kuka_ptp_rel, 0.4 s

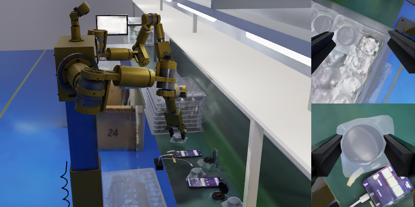R joints -13 97 -13 -43 84 45 13, 468 77 70, 24 42 -87, 84 -54 -4, 55. L joints 9 51 -56 -95 -85 120 0, 463 366 335, 15 -34 -93, -90 -43 1, 75. Camera 83 -1766 958, 13 93 -34, 99 -14 0

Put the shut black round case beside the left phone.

R: PTP_REL {A1 0.65, A2 2.17, A3 -1.97, A4 1.57, A5 0.95, A6 -1.24, A7 -0.91}
R: GRIP(38.0)
L: GRIP(74.6)
